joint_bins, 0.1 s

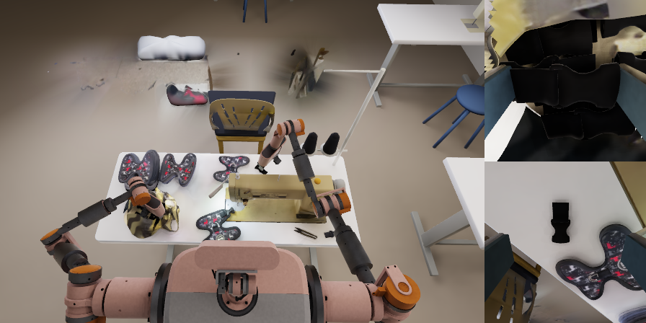R joints 163 -100 -104 -34 16 99 148, 638 -119 124, 11 11 -99, -77 64 -1, 77. L joints -119 -49 146 -117 -47 97 151, 403 389 50, 0 0 -100, 51 86 0, 66. Camera -94 -8 1276, 54 0 -84, 2 -100 1

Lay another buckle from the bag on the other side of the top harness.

127 128 128 126 128 128 128 254 128 128 128 128 128 128 128 83
